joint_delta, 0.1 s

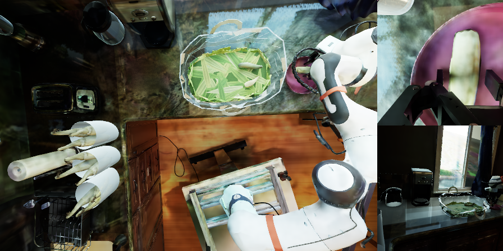R joints -69 71 43 -59 -45 116 -99, 543 -548 199, 0 0 -100, -94 33 0, 56. Camera 490 51 1066, -4 9 -100, -31 -95 -7

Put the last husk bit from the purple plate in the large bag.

R500500500500500500500496
